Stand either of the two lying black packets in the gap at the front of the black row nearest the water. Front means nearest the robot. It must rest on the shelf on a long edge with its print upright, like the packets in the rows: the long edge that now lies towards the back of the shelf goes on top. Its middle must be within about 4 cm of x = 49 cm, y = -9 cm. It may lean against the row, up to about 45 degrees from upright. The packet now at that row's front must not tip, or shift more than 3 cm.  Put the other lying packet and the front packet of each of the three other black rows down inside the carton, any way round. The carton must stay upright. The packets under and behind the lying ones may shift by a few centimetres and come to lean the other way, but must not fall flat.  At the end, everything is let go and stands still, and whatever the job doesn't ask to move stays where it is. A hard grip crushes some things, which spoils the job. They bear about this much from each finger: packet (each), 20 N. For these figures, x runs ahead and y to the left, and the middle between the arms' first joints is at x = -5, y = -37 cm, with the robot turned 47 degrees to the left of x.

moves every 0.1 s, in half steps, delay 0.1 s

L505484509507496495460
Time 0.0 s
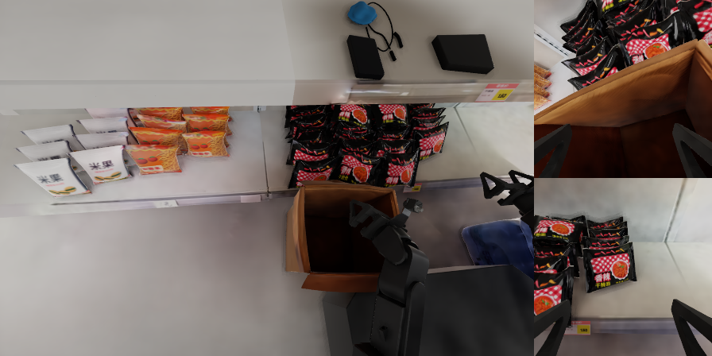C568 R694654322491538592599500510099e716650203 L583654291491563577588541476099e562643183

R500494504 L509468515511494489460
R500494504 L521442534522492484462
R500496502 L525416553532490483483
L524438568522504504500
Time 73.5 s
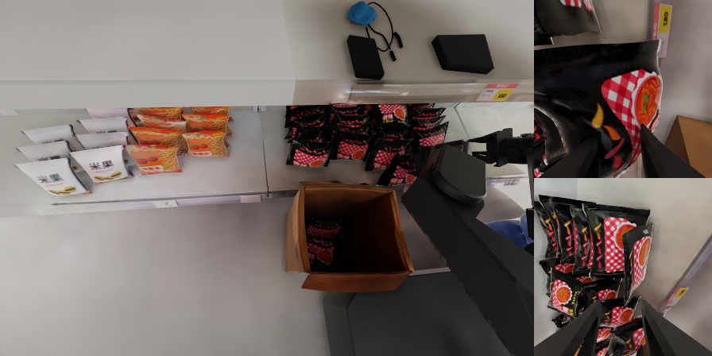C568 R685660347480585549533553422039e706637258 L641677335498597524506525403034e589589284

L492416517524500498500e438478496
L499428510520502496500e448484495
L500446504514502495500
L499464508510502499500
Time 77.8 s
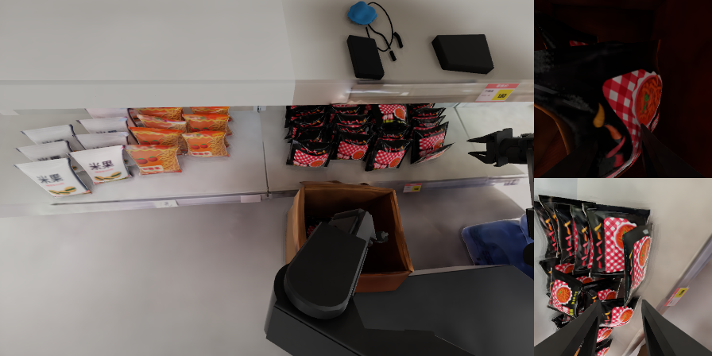C568 R685660347480585549533553422039e706637258 L571687270503600491499491400033e524583245

L489582487493498505500
L493556491496500504500
L497542488494500503500
L498530484494500503506
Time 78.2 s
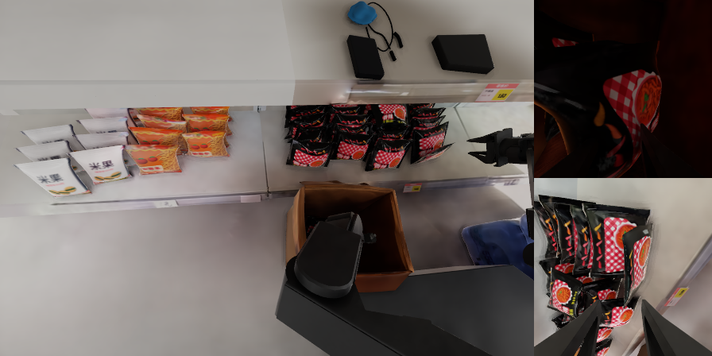C568 R685660347480585549533553422039e706637258 L570696271502600490501490400033e529589248

L498526480494502503500
L498524478494502501500
L498524478494502501500
L498522476494500503500
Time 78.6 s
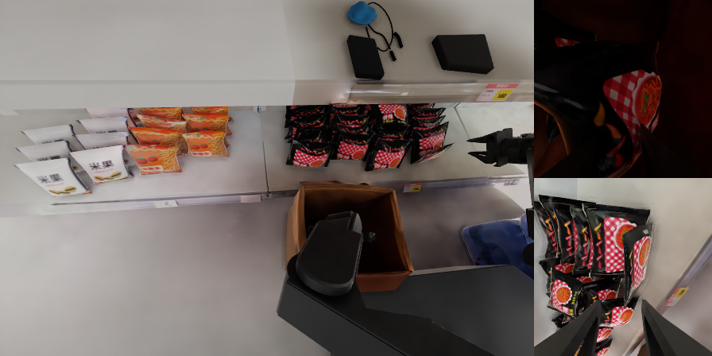C568 R685660347480585549533553422039e706637258 L570697272502600491500491400033e529589249

L498522476494502503500
L500522474492502501500
L500522474492502501500
L498522476492502503500
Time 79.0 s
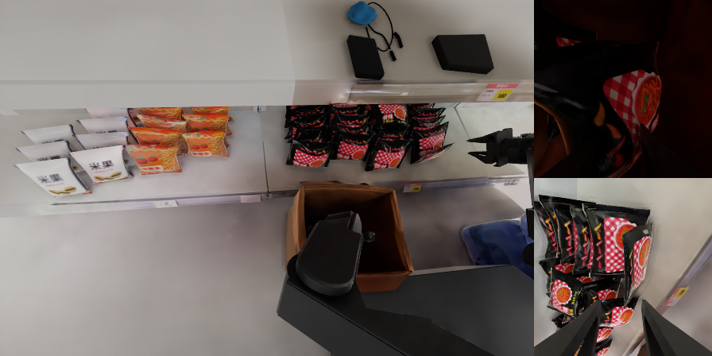C568 R685660347480585549533553422039e706637258 L569698271502600490501490400033e529590249

L500516480494502501500
L501504494
L501504494
L500504496
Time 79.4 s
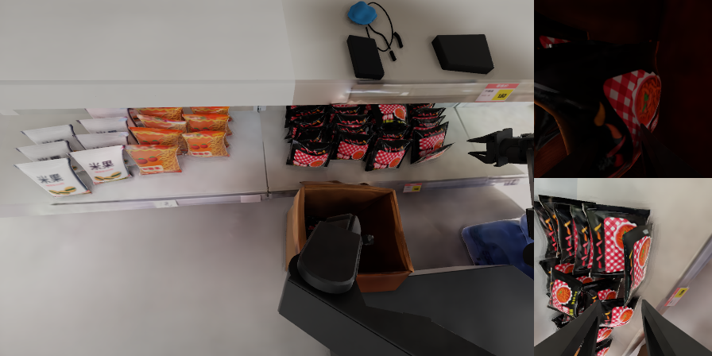C568 R685660347480585549533553422039e706637258 L569699269501599488500488401033e530591249

hold
hold
hold
L500500498500500500526
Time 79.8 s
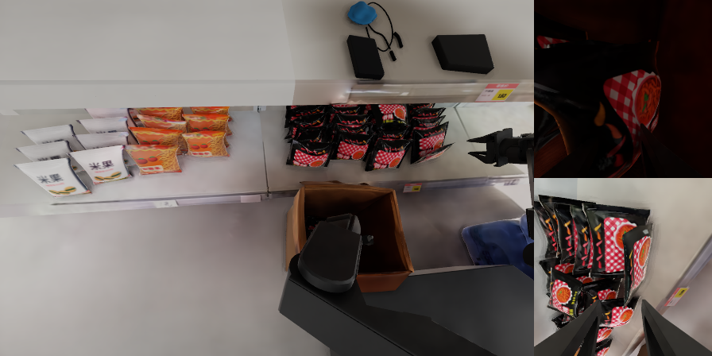C568 R685660347480585549533553422039e706637258 L569700269501599488500488401033e530591249

L500498498500500500526
L500494502500500500515
L501490508
L501472508
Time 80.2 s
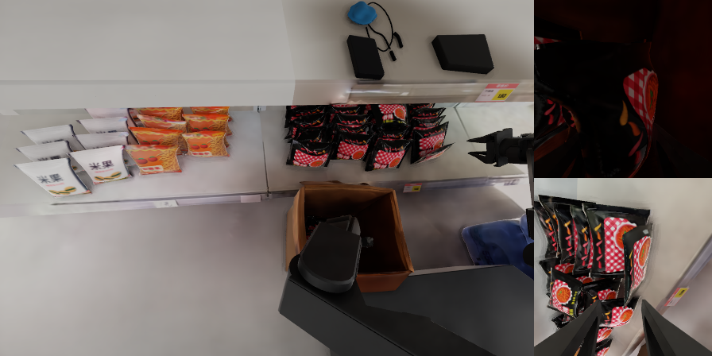C568 R685660347480585549533553422039e706637258 L569700268500599487500487401058e530590249

L501454508
L506412519508500497500
L500380522512498499500
L504358539520500498500
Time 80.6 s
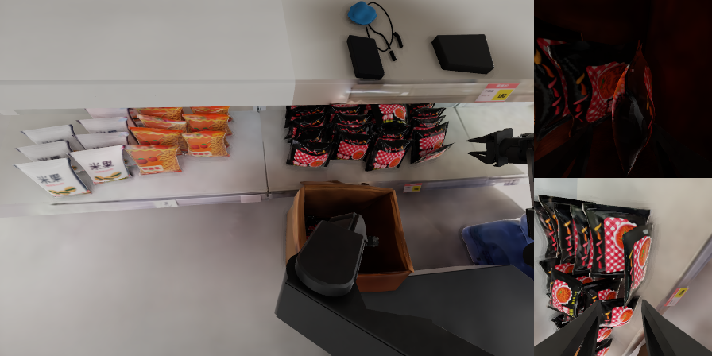C568 R685660347480585549533553422039e706637258 L569688268498599487501487401058e526584247

L517350552527502494500
L525348557529502493500
L519350556531502495500
L532370567539504496495
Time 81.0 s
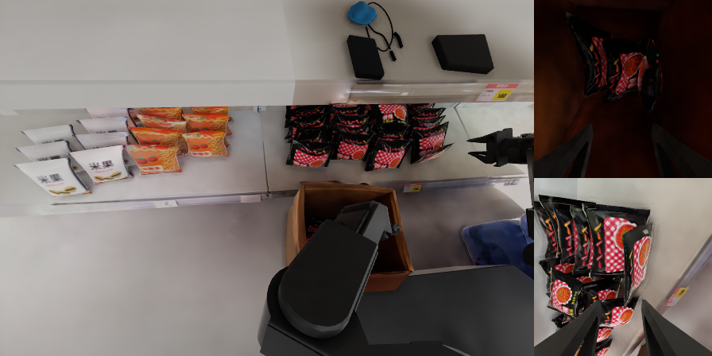C568 R685660347480585549533553422039e706637258 L571662277499600502500502400058e520572241

L545386580547506496495
L562410592555508495492
L573422605561510494492
L587442604553512491493
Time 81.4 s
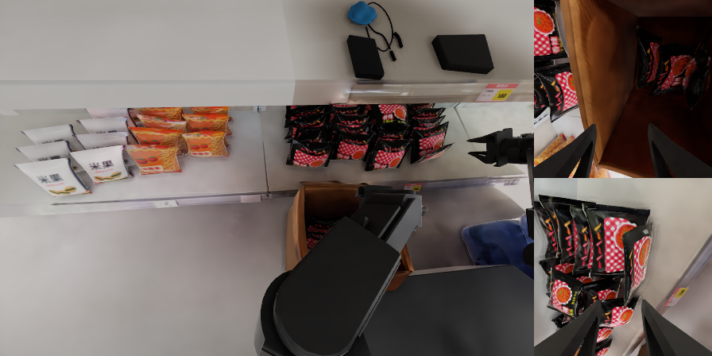C568 R685660347480585549533553422039e706637258 L578645296498592538497538408046e520568242

L594456607551514493500
L584488608541512492500
L574510613533510491500
L559522624533506495500
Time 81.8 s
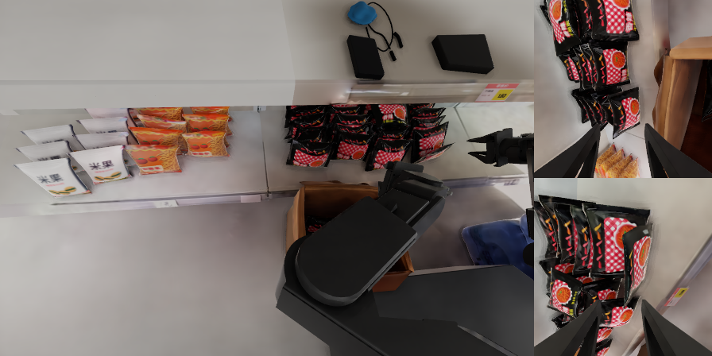C568 R685660347480585549533553422039e706637258 L596643318509576565489565425043e529575254

L559526626531506495500
L551536619522504496500
L544544615518500498500
L530554609514496499500
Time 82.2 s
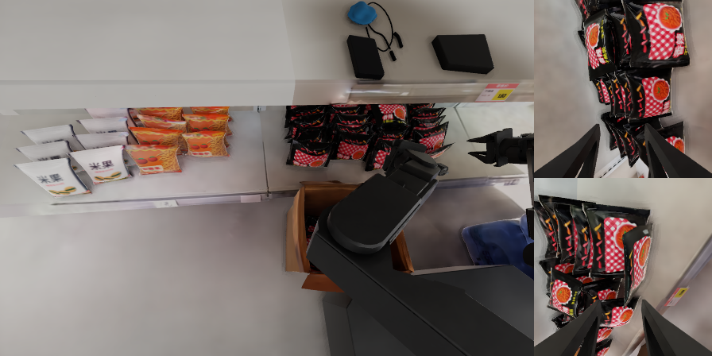C568 R685660347480585549533553422039e706637258 L610649341517562577488579439043e544584266

L525568601508494501500
L520566592508494503500
L516558588508494501500
L504538567506494501500
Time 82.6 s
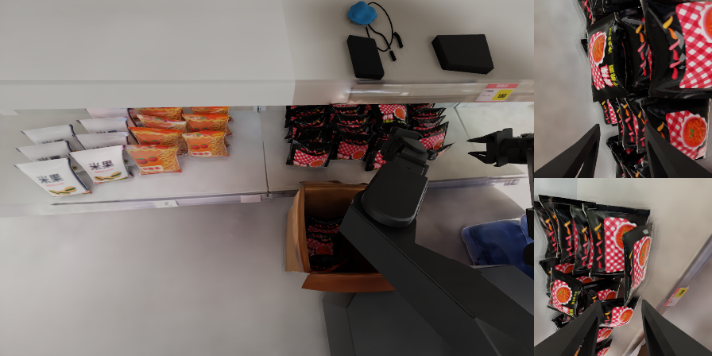C568 R685660347480585549533553422039e706637258 L619662359519558579489582443043e560591275

L492524547504492504500
L486506525504494502500
L487498513
L498494504
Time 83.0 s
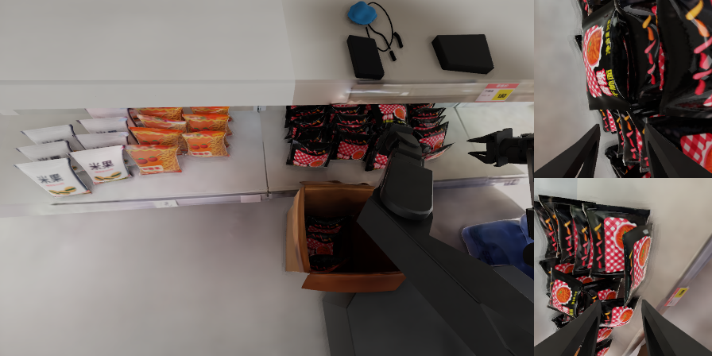C568 R685660347480585549533553422039e706637258 L618666364515557580489582444043e568594277

L498494504
L497492506
L498492504
L498494504
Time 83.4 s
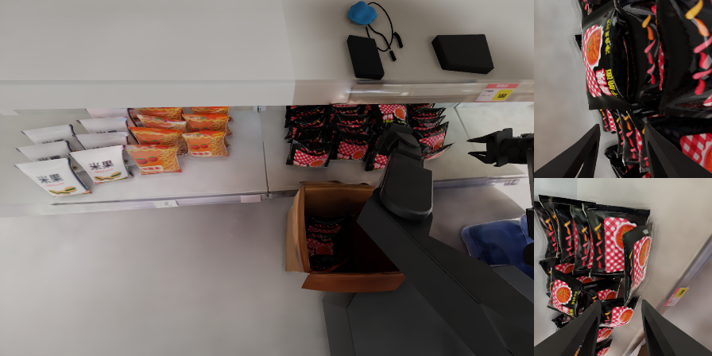C568 R685660347480585549533553422039e706637258 L618666364515557581489582444043e569594277

L498494504
L498494504
L498494504
L498496502
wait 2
L501502508
L503510514
L499520528502500500500
L505524537
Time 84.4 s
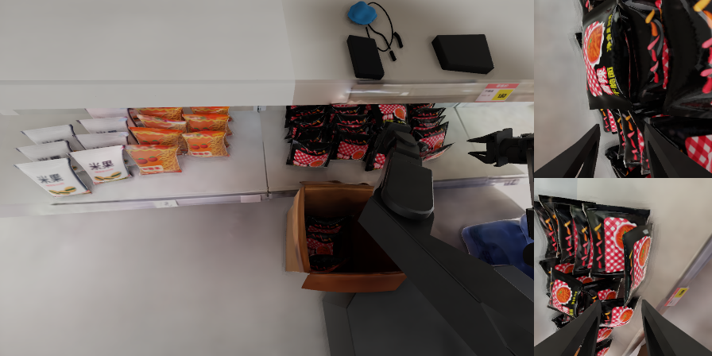C568 R685660347480585549533553422040e706637258 L618667367517555581489583446043e571595278

L501528528
L494526520500498502500
L491518509
L492512503
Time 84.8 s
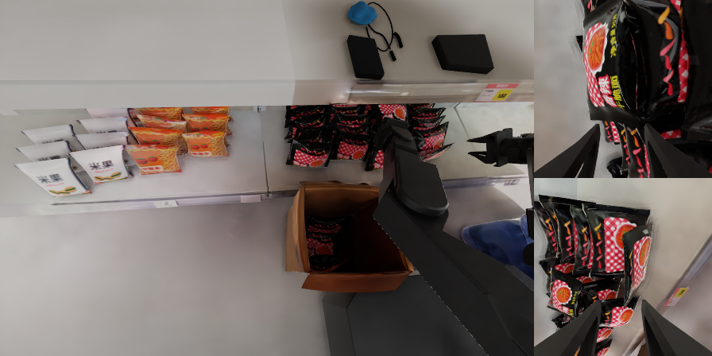C568 R685660347480585549533553422040e706637258 L618670372517555582490584446043e578596279

L502508498
L506508497
L509508495
L507508495
L506506497
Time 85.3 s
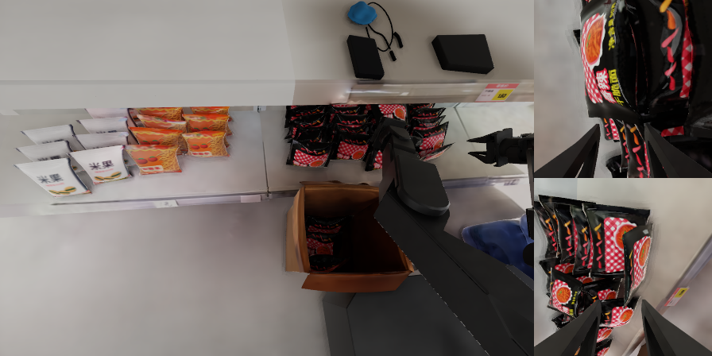C568 R685660347480585549533553422040e706637258 L618670372517555582490583446043e579596280

L504504498
hold
hold
hold
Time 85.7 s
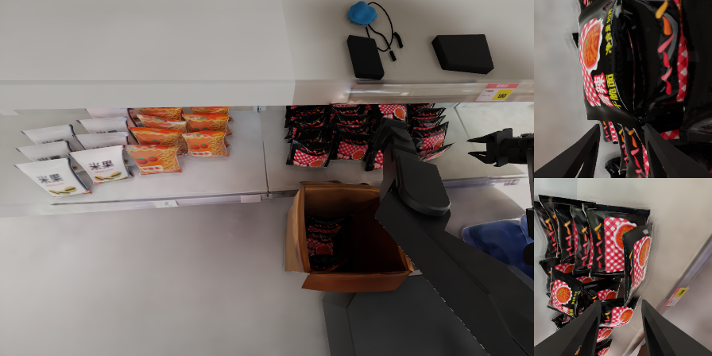C568 R685660347480585549533553422040e706637258 L618670372517555582489583446043e580597280

hold
L500506502
L500510504
L503516512
L506516519
L502512526504498502500
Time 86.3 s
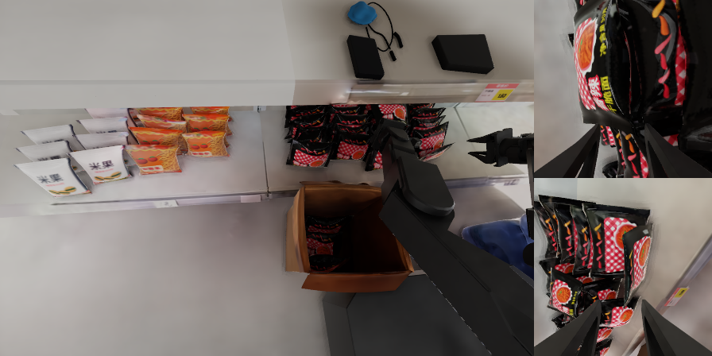C568 R685660347480585549533553422040e706637258 L619673374518555581489583446043e585598280

L498512526
L494512520502496502500
L493510515
L491508507502496502495
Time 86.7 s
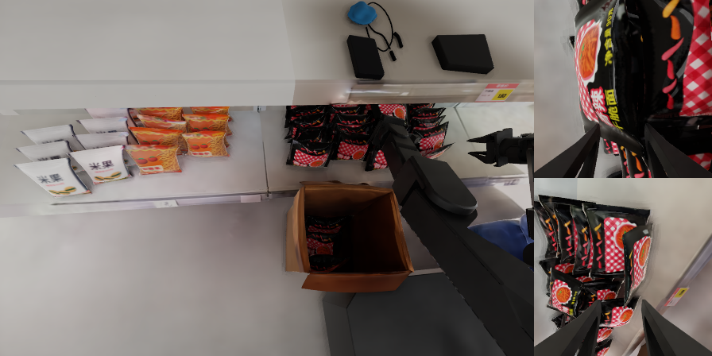C568 R685660347480585549533553422040e706637258 L621674379519553582489585448043e596599281

L490504503502496502495
L490498501500498502493
L490488503500498502493
L497478506500500500493
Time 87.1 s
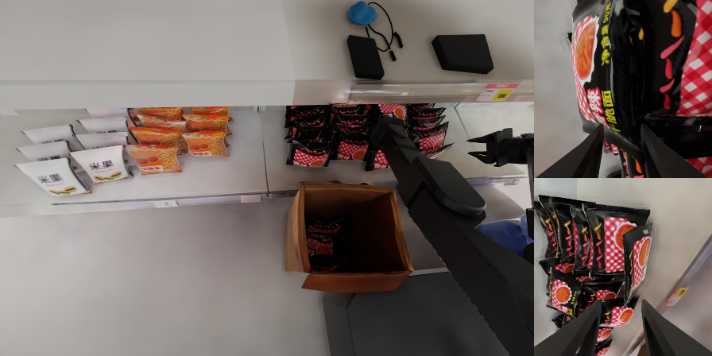C568 R685660347480585549533553422040e706637258 L621675379516553583490585448033e598599281

L501470506500504498493
L499462510502502498493
L497464510502502498493
L499472508500502498493
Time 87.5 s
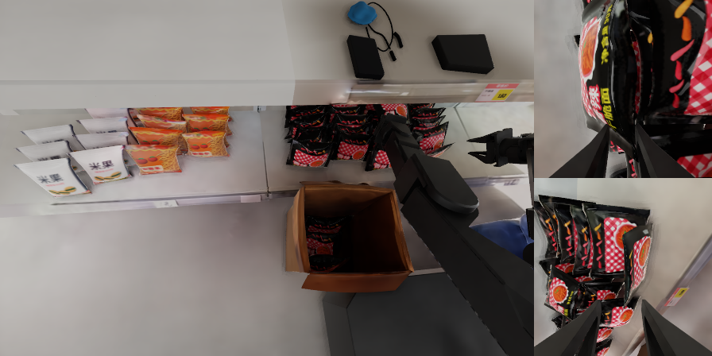C568 R685660347480585549533553422040e706637258 L621671379517553583489585448023e594598281

L497478506500500500493
L495478508500500498493
L495478508500500498493
L491476509502498498493
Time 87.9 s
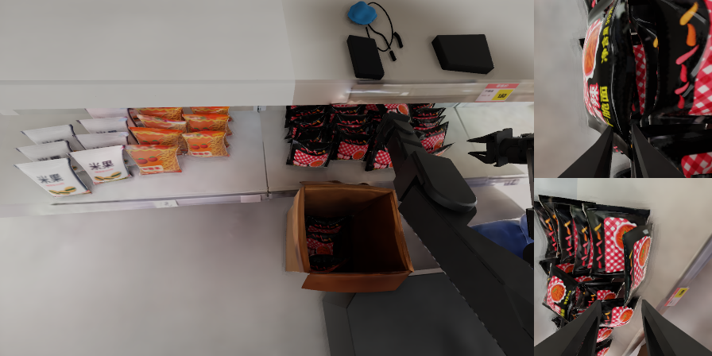C568 R685660347480585549533553422040e706637258 L622670379517554583488584447017e592596282

L493476507502500498495
L491472505502500498507
L489466505
L492450499
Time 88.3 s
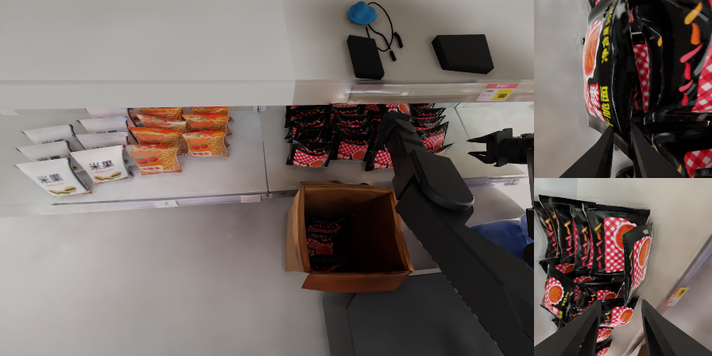C568 R685660347480585549533553422040e706637258 L621667379517553583488584448017e588595282

L494436495
L500436496
L504444498
L508464499
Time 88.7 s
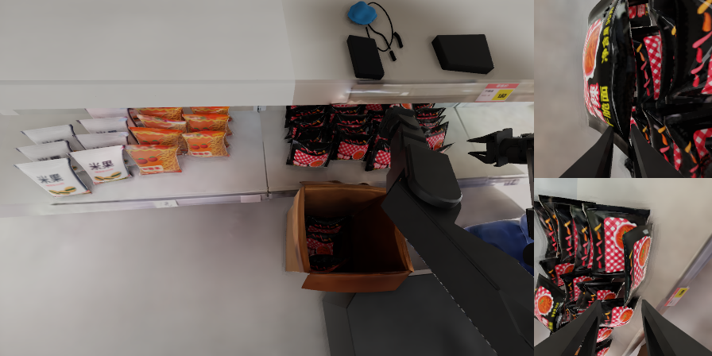C568 R685660347480585549533553422040e706637258 L620660377516554583488584448017e580591282

L506476503
L497480506
L493482507
L493482507
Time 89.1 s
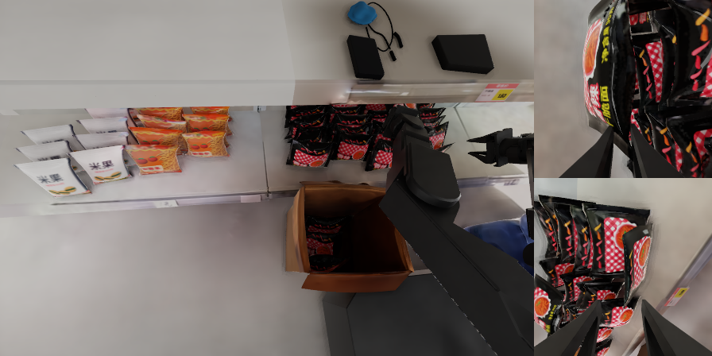C568 R685660347480585549533553422040e706637258 L621659377517553583488584448017e578590282

L493482507
L493482505
L496488504
L500496502
hold
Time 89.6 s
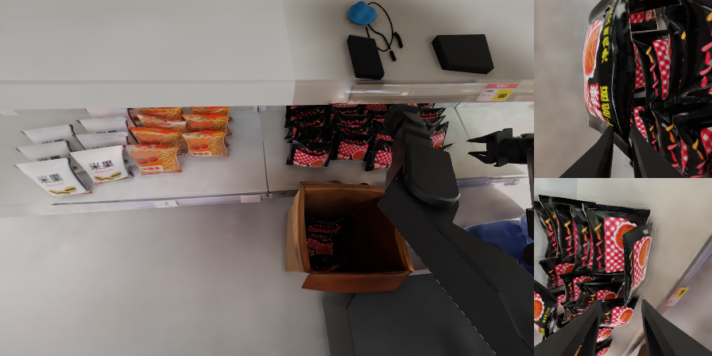C568 R685660347480585549533553422040e706637258 L620657377517553583489585448017e577589282

hold
L500492496
L499486492
L498464482
L492448473
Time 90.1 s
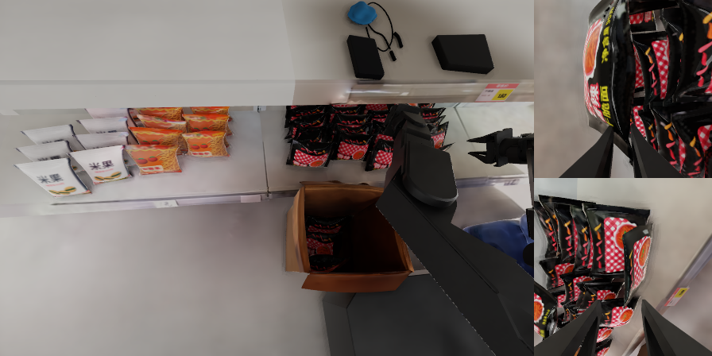C568 R685660347480585549533553422040e706637258 L620655375516554583489584448017e572587281

L485438440498500498500
L482440412496500500500
L484446388496504498500
L489448382494504497500
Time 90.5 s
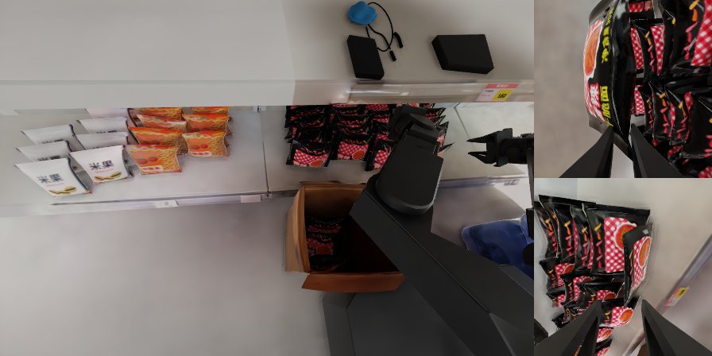C568 R685660347480585549533553422040e706637258 L611644361510556582491583445017e556582275

L493446381494504497500
L491440385494504497500
L481440384488504497500
L469440385486502499500
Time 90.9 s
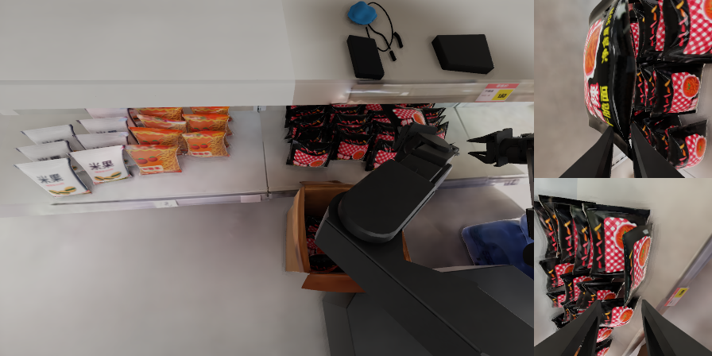C568 R685660347480585549533553422040e706637258 L606635338509563577492578438017e539575264

L460436388482500500500
L458438388478502500500
L456434391480502502500
L452436391478500502500
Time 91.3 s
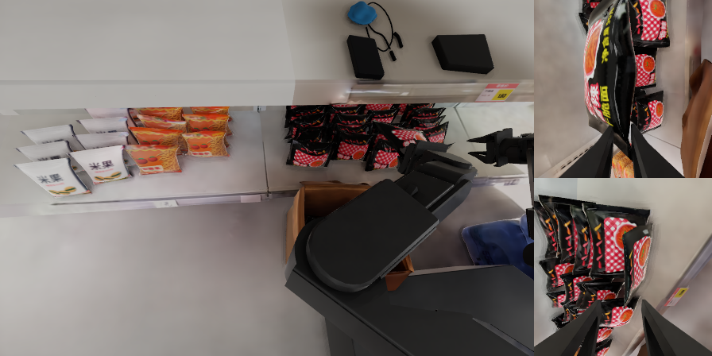C568 R685660347480585549533553422040e706637258 L595624315507576564493565424017e525565250

L452438393480500502500
L450440395480500504500
L447456399476500504500
L444470408476498504500
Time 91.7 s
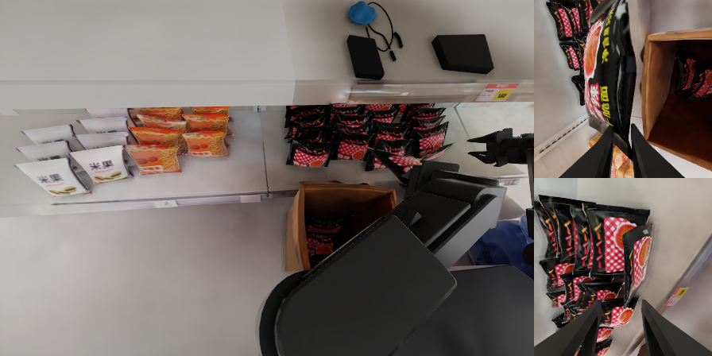C568 R685660347480585549533553422040e706637258 L585614292505588547493548412017e516556235

L439514422467498505500
L436550434459498504500
L435592446453496504500
L427614465455492506500
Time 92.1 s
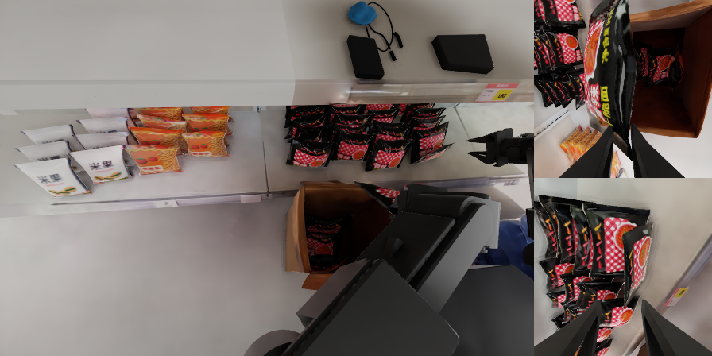C568 R685660347480585549533553422040e706637258 L574619278504597524490524404017e512554225

L440634472463492507500
L457638482475494506500
L477642484482496502500
L491646493490500503500
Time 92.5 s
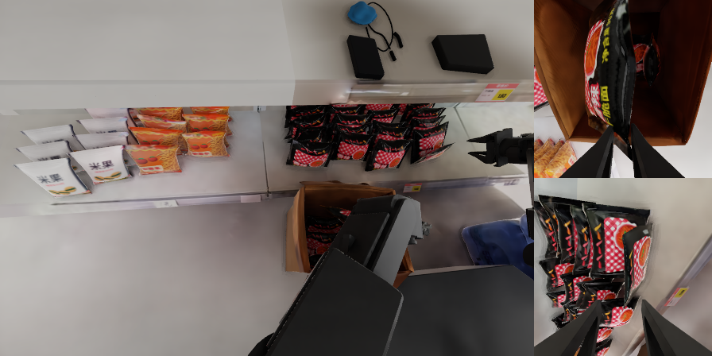C568 R685660347480585549533553422040e706637258 L565644274501600508492508401017e513561228

L497632492492498497500
L495618489492498495500
L493594491495498493500
L497578492493498491500
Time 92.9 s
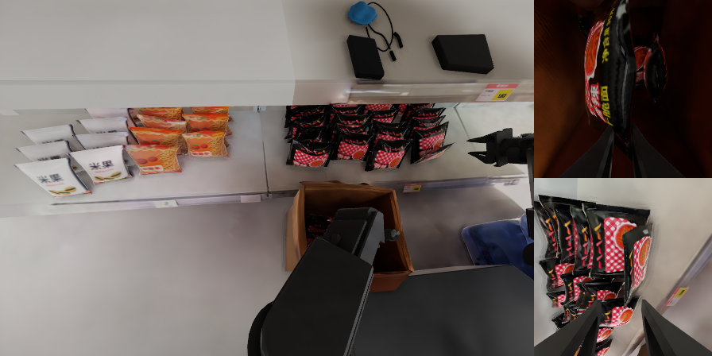C568 R685660347480585549533553422040e706637258 L565666274506600507492507401017e516570233

L495554491494498495500
L493542493496500500500
L499528494
L501520492
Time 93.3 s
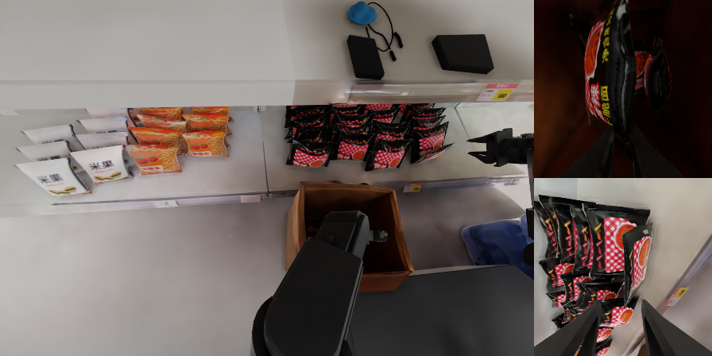C568 R685660347480585549533553422040e706637258 L564672274509599506493506400017e517573235

L501516492
L501514492
L501514492
L501514492
L501512494
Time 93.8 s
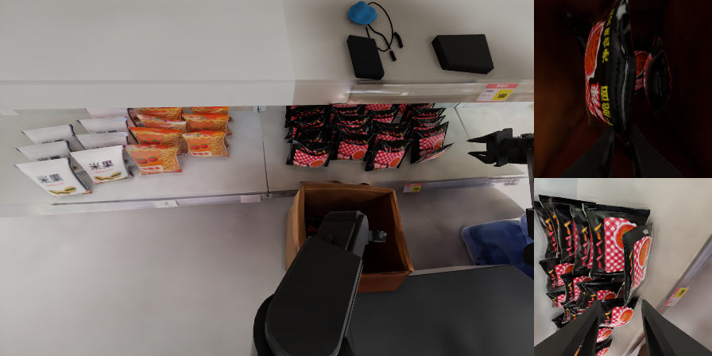C568 R685660347480585549533553422040e706637258 L565673274509599505492505400017e517574235

L500506496
hold
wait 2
L500508500
L500514500
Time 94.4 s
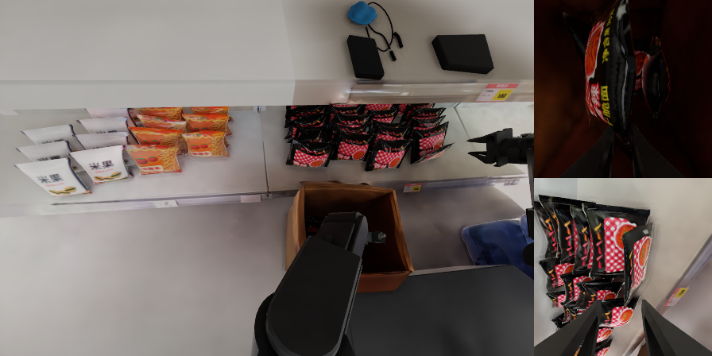C568 R685660347480585549533553422040e706637258 L565674273509599505492505400016e517574236

L500514498
L498514498
L498514500
L498514500
